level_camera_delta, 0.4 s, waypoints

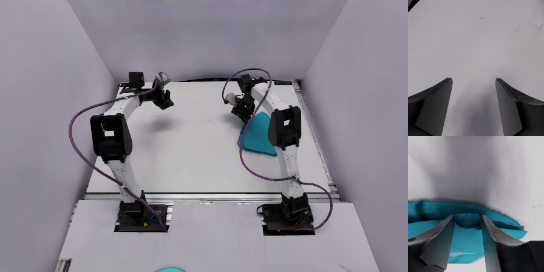R 208 816 591, -13 99 8, 40 -2 92, 37. L -197 722 650, 67 52 54, 62 2 -78, 61. Camera 859, -2 86 51, 100 2 0

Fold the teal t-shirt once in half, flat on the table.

R497509493495498502463 L500500500500500500500
